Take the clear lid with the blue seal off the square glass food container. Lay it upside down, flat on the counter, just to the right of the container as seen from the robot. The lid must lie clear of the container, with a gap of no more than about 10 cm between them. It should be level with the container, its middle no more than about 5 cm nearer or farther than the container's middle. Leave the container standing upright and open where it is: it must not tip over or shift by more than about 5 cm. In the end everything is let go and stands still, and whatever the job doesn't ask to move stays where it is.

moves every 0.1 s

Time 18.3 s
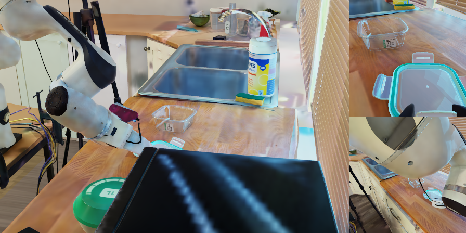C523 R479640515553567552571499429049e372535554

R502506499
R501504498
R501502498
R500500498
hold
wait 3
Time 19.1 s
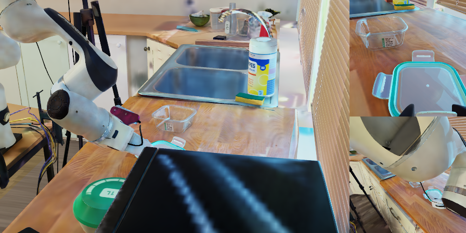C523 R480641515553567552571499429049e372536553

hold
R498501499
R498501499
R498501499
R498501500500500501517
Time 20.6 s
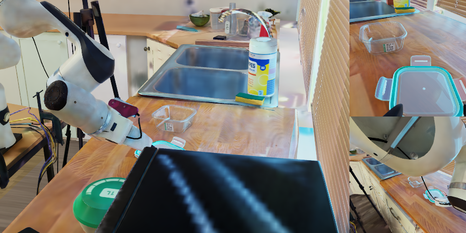C523 R478632512552567553571500430079e371534554

R489450495
R493470502
R497485506
R498490507
R498491507
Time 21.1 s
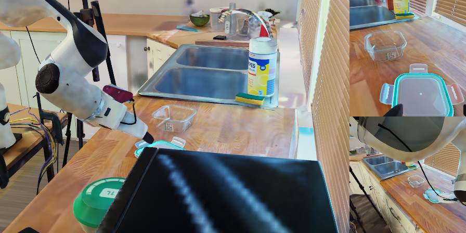C523 R476625510552568552571500430079e368531556

R498491506
R499491505
R499493503
R500496501
hold
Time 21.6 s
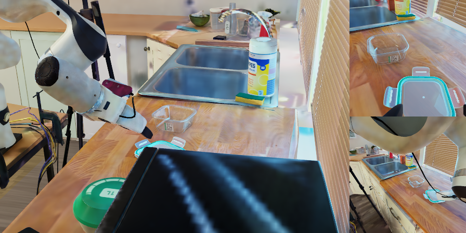C523 R476622512551568552572499430079e367529558

R501502498
R502502498
R503502498
R504501498
R504501498
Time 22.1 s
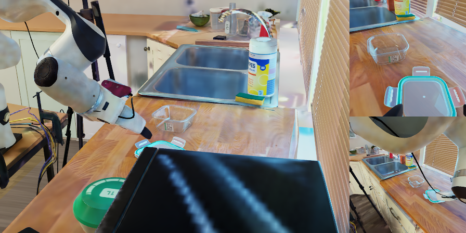C523 R475622512552568552571500430079e367529559

R503501498
R503501498
R503502498
R503502499
R502502498
R502502498
R502501498
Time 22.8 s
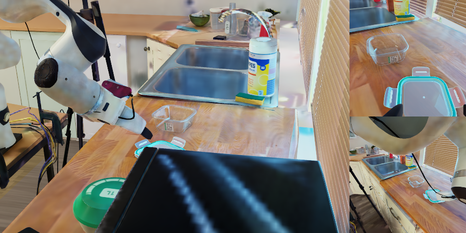C523 R476622512552568552571500429079e367529558

R502500498
R502499498
R502499498
hold
hold
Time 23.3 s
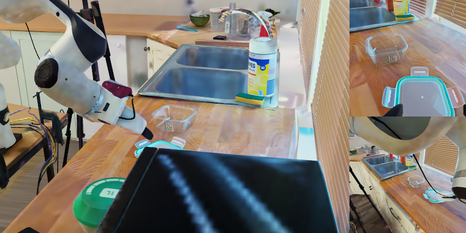C523 R476622511552568552571499429079e367529558

hold
hold
hold
hold
hold
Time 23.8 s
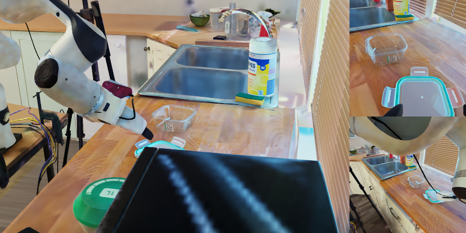C523 R476622511552568552571499430079e367529558

done
